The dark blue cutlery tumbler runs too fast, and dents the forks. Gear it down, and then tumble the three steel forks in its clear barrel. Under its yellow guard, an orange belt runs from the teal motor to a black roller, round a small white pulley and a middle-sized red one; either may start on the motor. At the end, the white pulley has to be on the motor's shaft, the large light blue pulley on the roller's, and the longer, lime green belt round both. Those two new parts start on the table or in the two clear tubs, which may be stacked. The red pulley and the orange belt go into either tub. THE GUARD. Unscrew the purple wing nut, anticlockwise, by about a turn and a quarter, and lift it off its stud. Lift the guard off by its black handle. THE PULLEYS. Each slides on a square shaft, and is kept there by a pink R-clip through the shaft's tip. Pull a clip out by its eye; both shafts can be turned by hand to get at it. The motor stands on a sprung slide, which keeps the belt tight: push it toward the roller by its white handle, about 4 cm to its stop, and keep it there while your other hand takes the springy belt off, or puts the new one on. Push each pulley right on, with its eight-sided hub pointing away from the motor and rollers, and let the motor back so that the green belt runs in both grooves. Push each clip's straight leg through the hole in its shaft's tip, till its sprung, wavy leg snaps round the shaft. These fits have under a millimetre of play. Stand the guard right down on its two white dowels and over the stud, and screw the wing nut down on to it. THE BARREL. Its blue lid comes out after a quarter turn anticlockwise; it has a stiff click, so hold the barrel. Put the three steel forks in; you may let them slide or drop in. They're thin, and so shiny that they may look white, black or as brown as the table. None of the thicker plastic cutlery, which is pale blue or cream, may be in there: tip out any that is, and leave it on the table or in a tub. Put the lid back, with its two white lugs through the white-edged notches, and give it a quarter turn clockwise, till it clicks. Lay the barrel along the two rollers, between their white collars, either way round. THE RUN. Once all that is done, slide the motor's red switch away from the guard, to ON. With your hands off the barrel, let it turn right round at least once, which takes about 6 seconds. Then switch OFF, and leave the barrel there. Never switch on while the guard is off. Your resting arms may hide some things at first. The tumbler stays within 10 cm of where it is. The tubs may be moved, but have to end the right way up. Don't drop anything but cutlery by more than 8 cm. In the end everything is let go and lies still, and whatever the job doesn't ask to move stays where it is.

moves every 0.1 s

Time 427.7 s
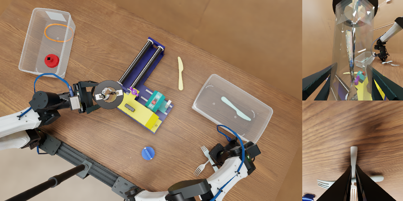C581 R572740225491600497567504426010 L463668284598481511516526405064

R512470511504501492491
R512470512504501492491
R511474510503500493491
R506485507502500496491
R501496502
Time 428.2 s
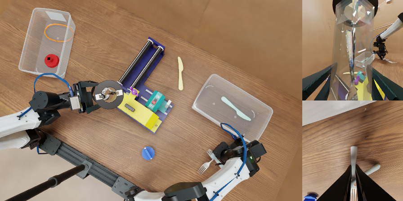C581 R575732227499600500567501426010 L463668284598481511516526405064

R498503500
R498503499
R498503500
R499503500
R499503500
R499503500
R499503500
R499503500
R499503500
R499503500
R499503500
R499502499
R499502499
R499502500
R499502500
R499502500
R494502503
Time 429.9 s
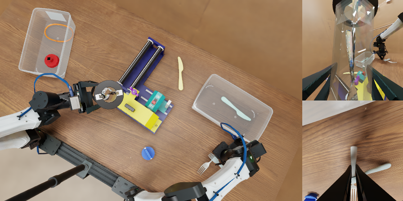C581 R575732228498600500567501426010 L463668284598481511516526405064

R489503506
R483503508
R479503507
R480499507
R482494507501502498491
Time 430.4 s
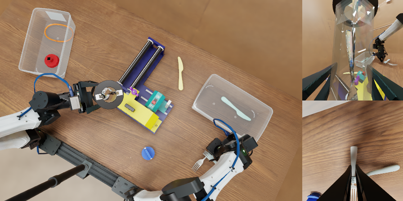C581 R568736231494600498568503427010 L463668284598481511516526405064

R479482509503502496491
R475473511504502495491
R473455516511502493491
R473442520518501490491
R473434522522501489491
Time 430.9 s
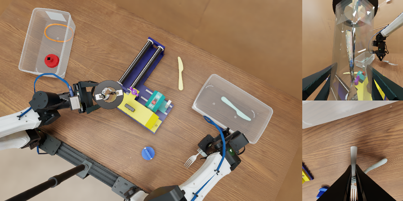C581 R559722237503600509569504427010 L463668284598481511516526405064

R471432523523501490491
R469436523524500491491
R468439522524500492491
R467440521524500493491
R467439520524499494491
